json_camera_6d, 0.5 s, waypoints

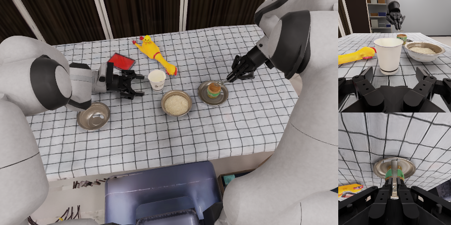R 269 -150 932, -64 57 52, 34 81 -48, 8. L -117 -121 968, 97 6 23, 7 86 -50, 85. Camera 819, 0 -50 -87
{"right": {"position": [0.269, -0.150, 0.932], "rotation": [0.691, 0.126, 0.712, 0.342, 0.811, -0.475], "gripper": 0.008}, "left": {"position": [-0.117, -0.121, 0.968], "rotation": [0.231, -0.503, -0.833, 0.067, 0.862, -0.502], "gripper": 0.085}}

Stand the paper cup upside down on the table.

{"right": {"position": [0.269, -0.150, 0.932], "rotation": [0.692, 0.126, 0.711, 0.342, 0.810, -0.476], "gripper": 0.000}, "left": {"position": [-0.116, -0.123, 0.973], "rotation": [0.222, -0.509, -0.832, 0.082, 0.860, -0.504], "gripper": 0.085}}
